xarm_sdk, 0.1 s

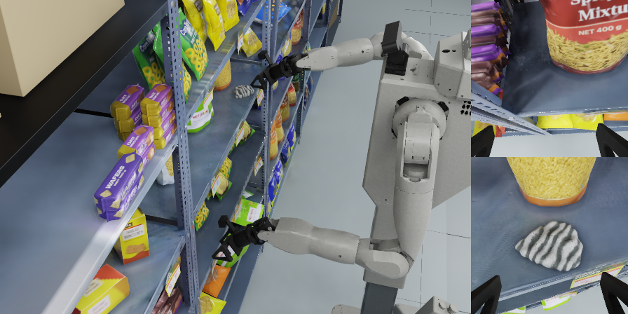R 641 -428 84, 79 -21 -58, -26 -97 0, 87. L 598 280 -225, 78 6 -62, -3 -99 -14, 89. Base. Camera 119 1714 1294, 23 -77 -59, -96 -28 0
right.set_servo_cartesian([641.1, -428.4, 84.4, -179.6, -54.5, -15.3])
right.set_gripper_position(821)
left.set_servo_cartesian([597.9, 279.5, -225.3, -167.5, -50.5, -11.5])
left.set_gripper_position(839)
base.move(0.0, 0.0, 0.0)

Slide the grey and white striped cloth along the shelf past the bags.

right.set_servo_cartesian([630.8, -424.4, 85.5, -179.5, -54.9, -15.3])
right.set_gripper_position(847)
left.set_servo_cartesian([598.1, 279.6, -225.1, -167.4, -50.6, -11.6])
